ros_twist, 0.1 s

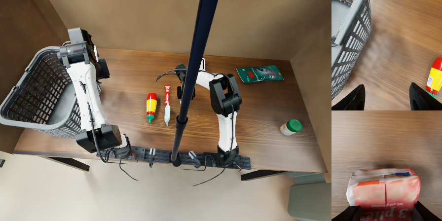R 348 -47 31, 2 -2 -100, 4 -100 2, 45. L 245 352 327, 42 18 -89, 40 -92 0, 46. Camera -188 46 881, 47 2 -88, 8 -100 2

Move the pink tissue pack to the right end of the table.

right_twist: {linear: {x: -0.040, y: -0.136, z: -0.006}, angular: {x: -0.02, y: 0.05, z: -0.41}}
right_gripper: {position: 0.000}
left_twist: {linear: {x: 0.000, y: 0.000, z: 0.000}, angular: {x: 0.00, y: 0.00, z: 0.00}}
left_gripper: {position: 0.046}
